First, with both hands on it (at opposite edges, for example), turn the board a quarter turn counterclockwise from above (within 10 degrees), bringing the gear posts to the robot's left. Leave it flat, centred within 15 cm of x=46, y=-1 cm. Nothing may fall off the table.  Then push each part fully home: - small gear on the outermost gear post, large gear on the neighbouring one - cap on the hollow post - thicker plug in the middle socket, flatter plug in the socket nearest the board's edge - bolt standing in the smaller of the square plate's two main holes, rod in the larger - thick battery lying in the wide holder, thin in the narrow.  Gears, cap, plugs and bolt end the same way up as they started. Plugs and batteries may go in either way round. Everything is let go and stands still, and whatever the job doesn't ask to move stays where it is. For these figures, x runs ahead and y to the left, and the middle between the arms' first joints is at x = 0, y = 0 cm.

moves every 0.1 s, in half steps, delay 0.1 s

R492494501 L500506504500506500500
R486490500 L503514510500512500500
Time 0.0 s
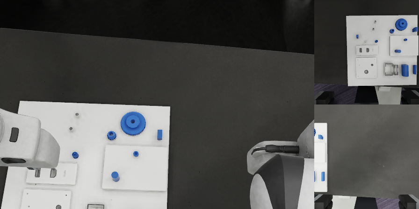C568 R562679291501600499600499496079e557592177 L438680296500600497600499495079e432592183

R464490500 L507534523500530500500
R443492498 L510552537500544500500
R417494495 L514574551500560500500
R399496493 L515588559498572500500
R390498492 L515596565498578500500
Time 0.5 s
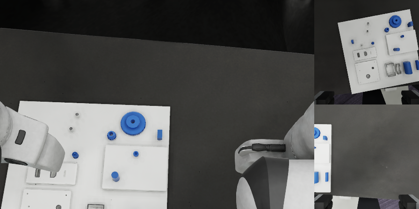C568 R555678292501600500600499497079e557593176 L440685300500600498596500473079e431590190

R388498492 L516596567498582500500
R390508492 L516594571498582500494
R393516494 L514592575498584500494
R393542498 L515592577498584500492
R392564502 L515592577498584500500
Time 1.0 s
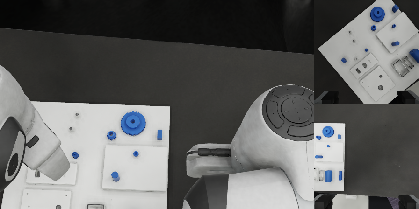C568 R536678290501600501600499497079e557592177 L443700310500600499571499430069e430586211

R390588502496504502493 L515594577498584502488
R390606502496504502493 L515594577498584502500
R389618498 L517596577498582500488
R391622496 L517596577498582500500
R391622496494504501496 L517598577498582498488
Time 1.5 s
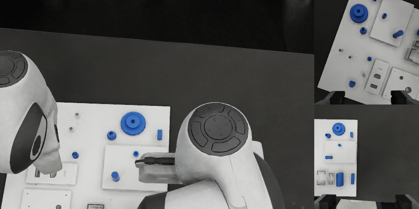C568 R517691291501600502600499497070e554588190 L446714321499600499526499403049e435588233

R391620496494504501500 L519598576500582498500
R389618496494504503494 L521598576500582498488
R385616501 L521598576500582498500
R384618503 L519598576500582498490
R382620503494502501500 L515600577500580498500
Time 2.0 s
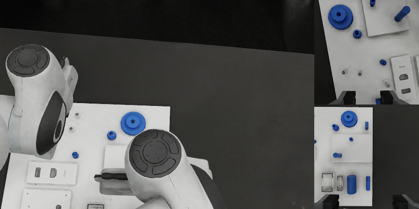C568 R499710290501600502600499496063e548587211 L449729333499600499474499403029e440595253

R382622503494502503494 L512596571502574498500
R382624503492502503494 L512592567502570498500e469574600
R382624503492504503500 L508576553502554498500e459562581
R384626503492504503500 L505558544500540498500
R396622506494504503500 L499538530502524498500
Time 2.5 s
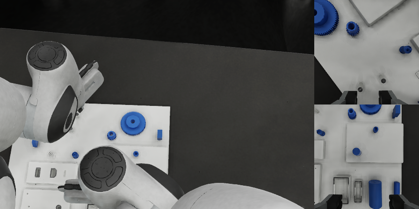C568 R480728289501600502600500497056e541593238 L452743342499600499436499423025e439605268

R410618506 L500522520502514498500
R436596505 L503514512502508498500e466516516
R456574507 L503510508e459512513
R473548507 L499510506
R485530508 L496510504
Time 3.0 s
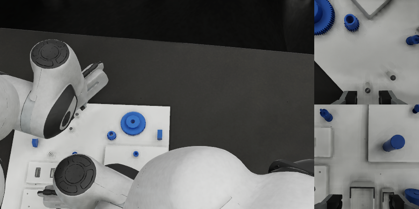C568 R468744289499600499600501496056e531604254 L452745345499600500430499429025e435608272

R491518505 L498510504
R492514503 L504508502
R494512501 L506504501
R494512499
R494512499
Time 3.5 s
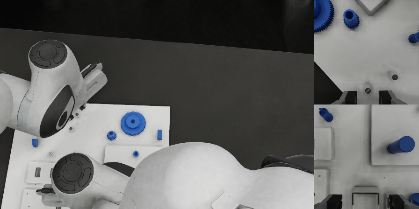C568 R467745290499600500600501496056e529606255 L452747346500600499430500428025e432609273

R496510498
R498506500 L496498500
hold
hold
hold
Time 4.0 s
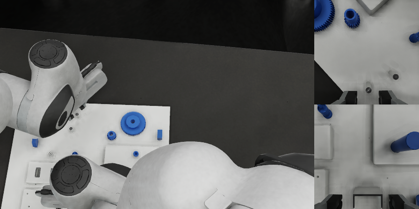C568 R466747290500600500600500495056e528607256 L452747346500600500430500428025e432610273

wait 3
R502506500 L502506498
R504514502 L502512500500504500500
R504520502 L502520498
R504528500 L502526496e476520517
R502522498 L502532496e470524519
R498516498 L500532496
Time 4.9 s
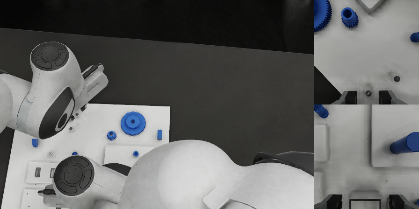C568 R467749290500600500600500496056e528608257 L452749345499600500429500430025e431610274

R496508498 L498526502
R496504500 L500518504
R496502500 L503510506
R498502502 L503506506
L502504504
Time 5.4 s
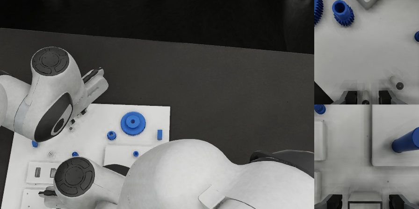C568 R467750290500600500600500496056e527609257 L452752345500600500429500430025e428613276

L500504502
L500504500
hold
hold
hold
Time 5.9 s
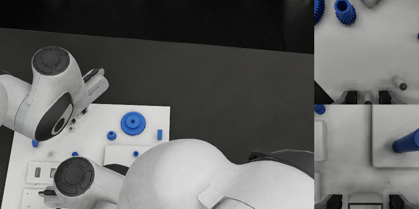C568 R467751290500600500600500495056e527609258 L452752345500600500429500429025e428613277

hold
hold
R500500498500500500460 L500498500500500500475
R500500498500500500460 L500498500500500500475
R500500500500500500460 L498500500500500500488
R500500500500500500463 L498500500500500500493
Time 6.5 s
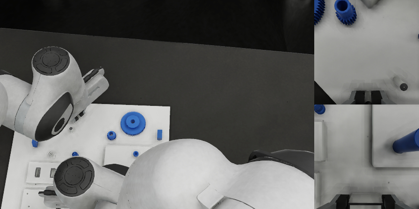C568 R467751290500600500600500495038e527609258 L452752345500600500429500429007e428613277

R500500500500500500462 L498498500500500500493
R500500500500500500462 L498500500500500500493
R500484500 L498490500
R500468500 L498480500
R500450500 L498466500
R500430500 L498452500e477474472
R504424502500498500490 L498446500500498502493e474472469
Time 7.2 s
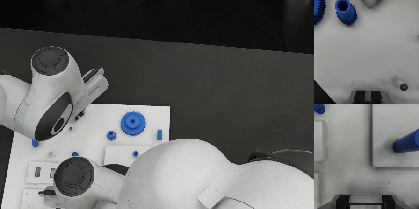C568 R467750290500600500600500495039e527609258 L452752345501600500429500429007e427613277

R508422503500494500490 L496444500
R517430508502488500490 L494452503500492504493
R527440511502484500490 L494462503500488504493
R538446516502478500490 L494470503498482504493
R547450521502472500490 L492474503498476504493
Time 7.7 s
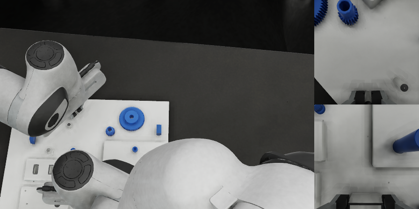C568 R467746292500600499600500498039e530607257 L452748346502600500432501426008e423612275

R556452530502466500490 L491476505498470504493e503486488
R563454539502460500490 L489476507498464504493e505486487
R570456549502454500490 L489476507498458504493
R577458556504450500490 L489476507498454504493
R582460563504446500490 L490476503498450502493
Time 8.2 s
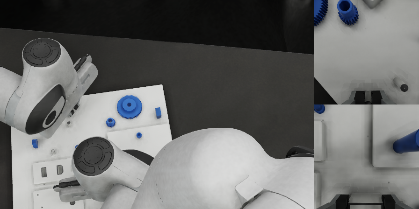C568 R476746297499600498598501518039e535606258 L450747348501600501449501414008e423612275

R584460567504442500490 L492478499496446502493
R564460549504456500490 L496478496496460504493
R560462552504456500490 L495478492498458504493
R559462556504454500490 L495476491499456506493
R543462545502460500490 L493476491499464506493
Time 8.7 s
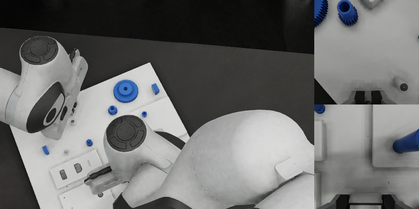C568 R489746307500600499589501545039e543606261 L449747348503600500475501403008e423612275

R548462555502456500490 L495476489499460506493
R551464563502450500490 L496474484500456504493
R540464552504458500490 L494474485500464504493
R545464559504454500490 L500474482500460504493
R548464567504450500490 L504474479502454504493
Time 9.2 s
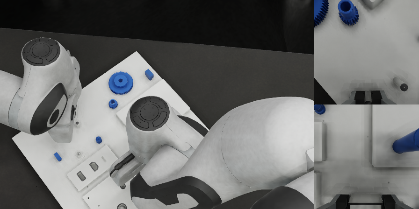C568 R498745316499600499576502565039e550607264 L450747346502600499499499400007e426611274

R555464578502442498490 L509476473502446504493
R560464586502436498490 L517474470502444504493
R560464590502434498490 L524474467502442504493
R556466590502434500490 L530474464502442504493
R550466587502436500490 L534474464504442504493
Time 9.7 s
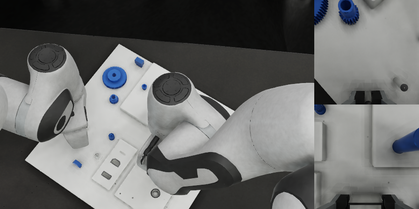C568 R509745328500600499552501585039e557610268 L453747342502600498530498405007e431609273

R544466586502438500490 L536474464504444504493
R537464578502442500490 L536474466504448504493
R530464573502446500490 L537474468504452504493
R523462566502452500490 L533474472504458502493
R519462558502456500490 L532474476504464502493
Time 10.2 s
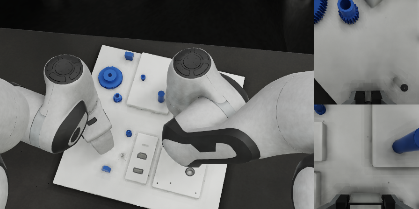C568 R518746341500600499523501597039e564615272 L461748337501600498559498419007e437607271

R514460549502464500490 L528472481504470502493
R509460543502468500490 L524472483504474502493
R506458534502474500490 L517472488504480502493
R501456528502480500490 L513472490504486502493
R498462520500484500490 L508478495504490500493
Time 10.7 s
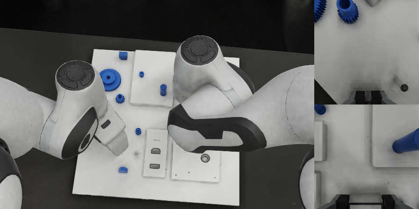C568 R521746347500600499507501600039e567618274 L465748334500600498571498429007e441607270

R498468514500488500490 L506484495504494500493
R497476512500490500490 L504492498504496500493
R497484512502490500490 L504500498506496499493
R499490512502492500490 L506506499506498499493
R500494514502492500490 L506508503506498499493
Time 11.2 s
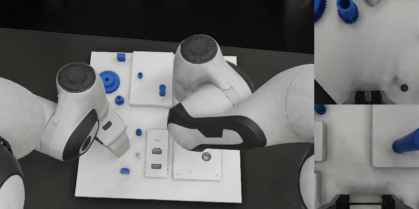C568 R521748348500600499504501600039e567619275 L465749333500600497573498431007e441607270

R502494514502494500490 L507506505
R500492516504494500490 L505502508
R500492516504494500490 L505500509
R500496514 L503502510
R498502514 L503502510
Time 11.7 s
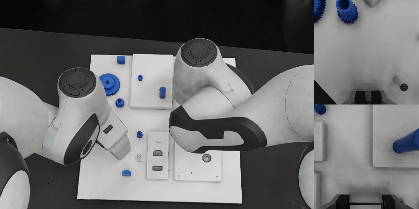C568 R521750348500600499503501600039e568621276 L466752332501600498573498432008e442609272

R498506514 L501504508
R497506512 L501504508
R497506512 L501504508
R497506512 L501504508
R497506512 L501504508
R497506512 L501504508
R497506512 L501504508
R497506512 L501504508
R497506512 L501504508
R497506512 L501504508
R499500506500496500518 L500498504504500502520
R500494500500496500518 L500494500504500502520
R500484500500496500518 L500486500504500502519
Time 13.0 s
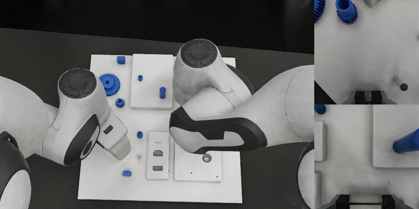C568 R521750348500600499503501600044e568621276 L466752332501600499573498432018e442609272

R500472500500496500506 L500478498
R512442503 L500458498
R523412505500494500500 L500438498
R557396510500488500500 L509436511500504502500
R592392510498484500500 L518438520498510502500
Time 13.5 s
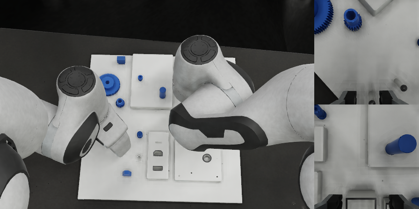C568 R521746350500600501502499600055e569619275 L466749334501600501573500432027e442608271

R632416509496478498500 L540454552496522502505
R654444507494476499500 L556470582496532502505
R664468506492472501500 L561484596496534500509
R660482508492472503500 L562500600496534500506
R642486508492472503495 L547524577494528501500
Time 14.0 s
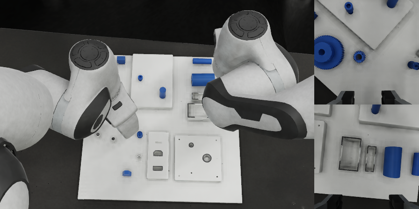C568 R546735357501600503491497600055e577613268 L474741346501600502563501423033e443607270

R624486514492474503495 L534540555494520503500
R586488512492480505500 L519546530494514503500
R558492512494484505505 L511544513494510503500
R527494505494488505500 L509528505494508503500
R508494499494492505500 L506514501496506502500
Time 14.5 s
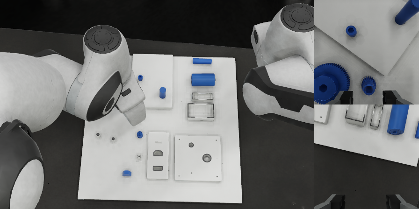C568 R567734359502600503480498598049e585614265 L478747354501600501557500418035e444615277

R500494496492494505500 L506504501498506502500
R500492496492494505500 L506498501498506504500
R500492496494494505500 L506498499498506504500
R500492496494494505500 L506498499498504504500
R500492498494496505500 L504500498
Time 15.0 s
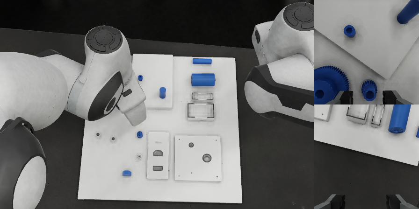C568 R568734359502600502478499598049e586614265 L479748354501600501556500417035e444616278

R502494498
hold
hold
hold
hold
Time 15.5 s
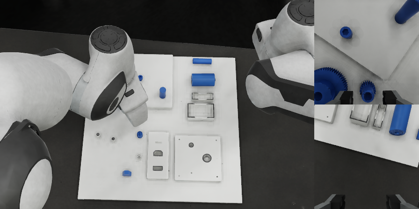C568 R568733359500600500477500597049e587614265 L479748354499600500555500416035e446616278

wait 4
L502504500
L502510500
L502516498
L502522498
L502518500
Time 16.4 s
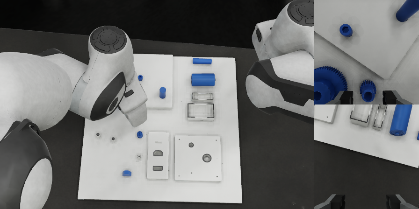C568 R568734359499600499476500597049e587615265 L479749354499600500555500416035e446616278

L502514502
L502508504
L503504506
L503504506
L501504506
L500504504
L502504504
L502502502
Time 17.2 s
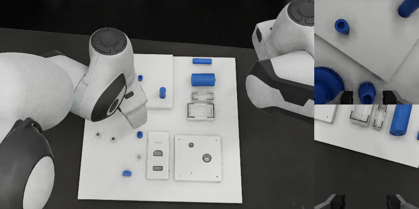C568 R568734359499600499476500597049e587615265 L479750354499600499555500416035e446617279

hold
hold
hold
hold
L500500498500500500472
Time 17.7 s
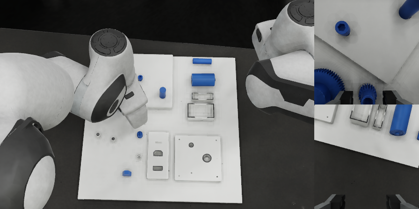C568 R568734359499600499476500597049e587615265 L479751354500600500555500416035e446618279

L500500498500500500472
L500500498500500500485
L498500498500500500492
L498500498500500500493
L500500498500500500493
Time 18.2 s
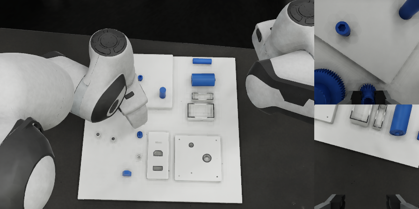C568 R568734359499600499476500597049e587615265 L479751354500600500555500416015e446618279

L500492498
L500482498
L495460492
L492436485502500498490
L475424455506500497490
L459420424510500497490
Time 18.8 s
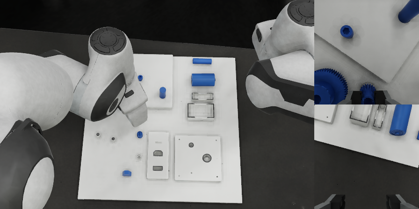C568 R568734359499600499477500597049e587615265 L479748354500600501555501416015e446616278

L439436388514502496490
L424452364517502494490
L427468369516502496490
L435478385514502498490
L455496421508502499490
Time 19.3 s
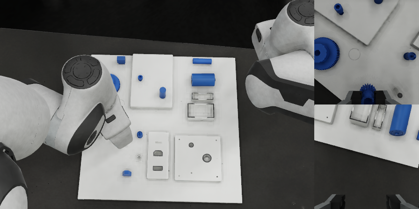C568 R568733359500600499477500597049e587615265 L470742339503599510556507417015e443605268

L474512451
L489520473
L496524486
L501518494
L504514498
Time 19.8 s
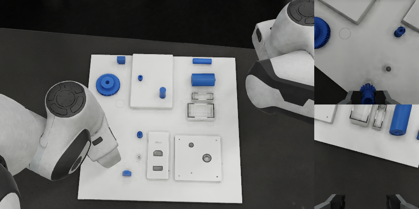C568 R568733359500600499477500597049e587614265 L465744331504599513555509417015e442603265

L504508498
L502504500
hold
hold
L502508502
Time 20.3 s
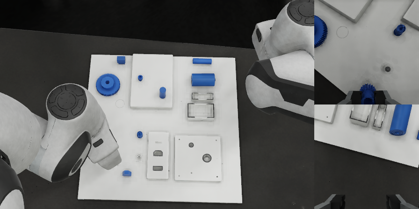C568 R568733359500600499477500597049e587614265 L465745331504599513555509417015e442604266

L504514502
L504518504
L503520508
L503516512
L503516512
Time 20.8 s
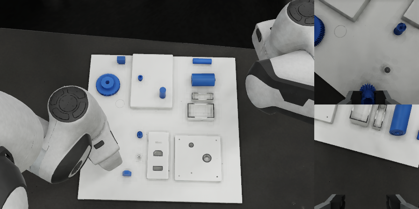C568 R568733359500600499477500597049e587614265 L466746331504599513555509417015e443605267

L503516512
L503514512
L503514510
L503510506
L501506506
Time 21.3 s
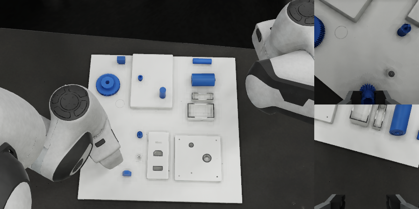C568 R568733359500600499477500597049e587614265 L466748332504599513555509417015e443606269

L500502504496500502490
L500500504492500503490
L500500502488500503490
L500500500485500506490
L500502500482500504490
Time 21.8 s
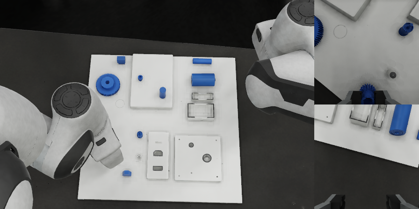C568 R568733359500600500477500597049e587614265 L466748332503599511555508417015e443606269

L498502498480500504490
L498504498478500504490
L498510498482500502490
L498514498488500499490
L500518496492500499490
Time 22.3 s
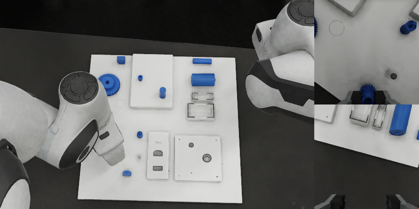C568 R568733359500600500477500597049e587614265 L466749332499600503555503417015e443607270

L498520496492502499490
L498514498494502499490
L498510498494502499490
L498510498494502499490
L498510498494502499490
L498510496494502499490
L498510496494502499490
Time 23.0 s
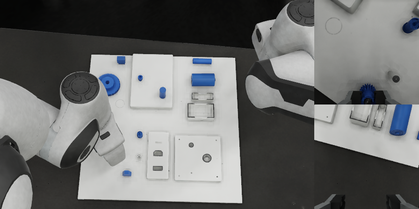C568 R568733359500600500477500597049e587614265 L466751332499600502555503417015e443608271

L498510496
L498510496
L500502498498500498516
L500494500500500500516
L500486500500500500515
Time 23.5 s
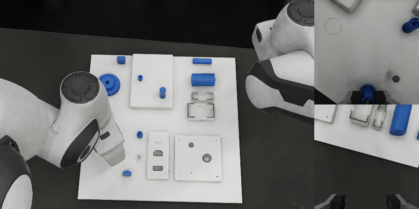C568 R568733359500600500477500597049e587614265 L466751332499600502555502416023e443608271

L500478500
L500460502
L500444502
L502440520498508500500
L504440536496516500500
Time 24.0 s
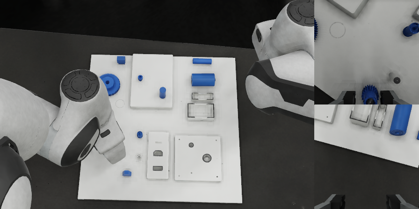C568 R568733359500600500477500597049e587614265 L467749334499600503555503416029e443607270

L506454572496530500507
L507468602494540501507
L510480628494548499517
L516494643492552499513
L517506633492548497512
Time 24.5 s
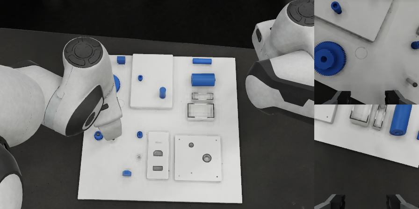C568 R568733359500600500477500597049e587614265 L468741349499600503537504407044e440608272

L517514619492542497505
L514526585494530497500
L510536557494522499500
L505534530496514498500
L504530516496508500500
